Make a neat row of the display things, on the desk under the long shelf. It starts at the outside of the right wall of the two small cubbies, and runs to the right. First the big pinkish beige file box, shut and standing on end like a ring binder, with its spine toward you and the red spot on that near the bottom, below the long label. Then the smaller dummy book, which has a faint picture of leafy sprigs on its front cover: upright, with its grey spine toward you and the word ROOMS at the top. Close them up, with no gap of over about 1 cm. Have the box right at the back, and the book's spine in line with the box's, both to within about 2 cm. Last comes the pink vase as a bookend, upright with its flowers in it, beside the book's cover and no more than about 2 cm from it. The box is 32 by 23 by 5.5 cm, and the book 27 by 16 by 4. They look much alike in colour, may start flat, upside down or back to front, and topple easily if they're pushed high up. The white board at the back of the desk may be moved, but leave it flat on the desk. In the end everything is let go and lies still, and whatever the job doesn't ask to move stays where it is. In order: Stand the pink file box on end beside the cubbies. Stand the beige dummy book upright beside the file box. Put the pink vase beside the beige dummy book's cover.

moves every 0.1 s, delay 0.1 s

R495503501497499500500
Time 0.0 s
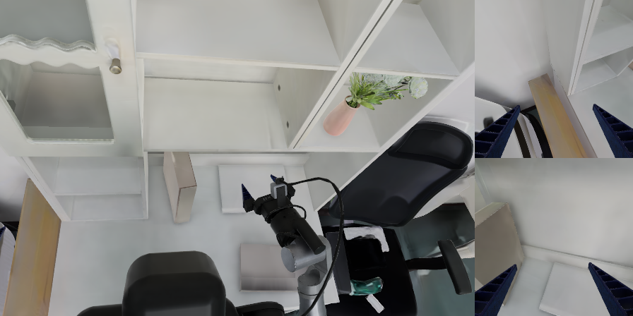C558 R566732371464529588592498539104e602741255 L387733325520559579596502474103e388698208

R490506502494498499500
R479510502490497497500
R470514500485496497500
R458515494482495495500
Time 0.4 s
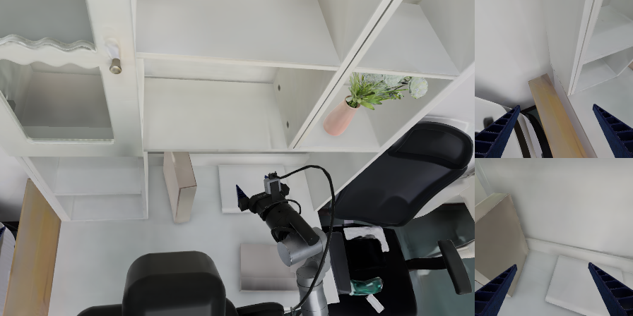C558 R558737371461544581591502542104e604738265 L387733325520559579596502474103e388698208

R453516490480496494500
R447513485481497493500
R448511482483498492500
R448508481487500493500
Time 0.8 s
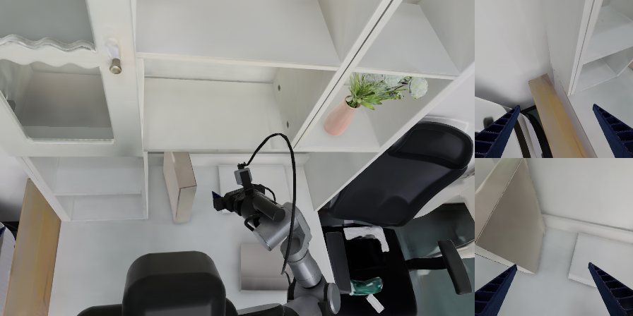C558 R538744364465569564590507543104e601730288 L387733325520559579596502474103e388698208

R450506482491503493500e471478552
R454505485496504494500e472479542
R462505489500505495500
R470504491503506498500
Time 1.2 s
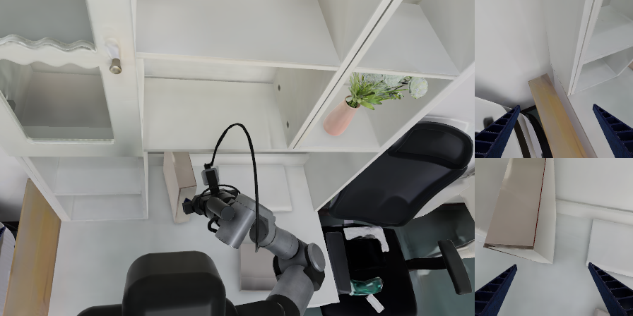C558 R520747359476576560594503534104e590724306 L387733325520559579596502474103e388698208

R477501494506506499500e481491516
R486500495506504499500e494485512
R493499496505502499500
R498500498
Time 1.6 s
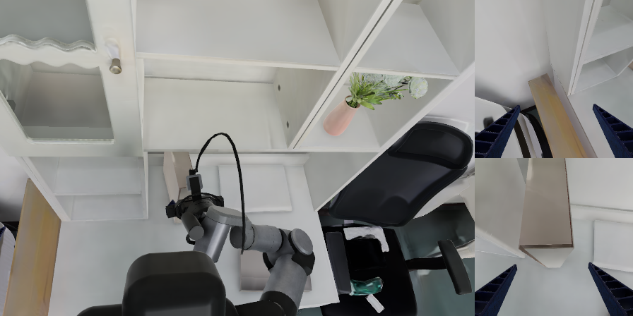C558 R514747357481571568596500527104e584722311 L387733325520559579596502474103e388698208

Re502496502
Re502495502
hold
hold
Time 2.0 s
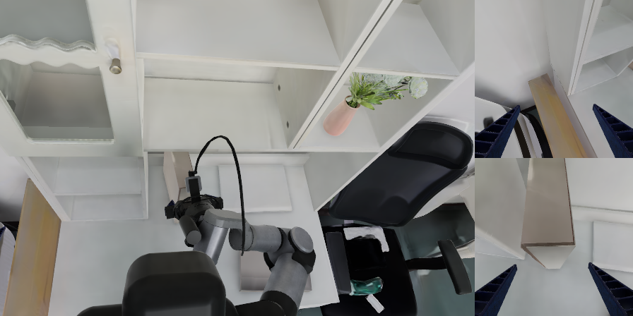C558 R514747357481571568596500527104e584721312 L387733325520559579596502474103e388698208

hold
R496500507
R493500515
R491500522e499483509
R491499525e500479511
